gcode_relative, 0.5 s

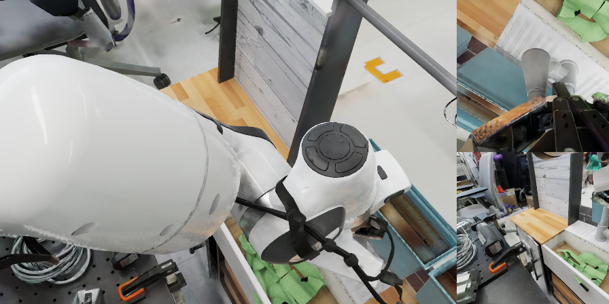R 661 -188 291, 32 1 -95, -62 76 -20, 0. Camera 347 -367 985, 23 50 -84, 91 -42 0

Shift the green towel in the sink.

G91 G1 X-50.0 Y11.6 Z-16.1 A0.7 B0.9 C-3.1 S15.0
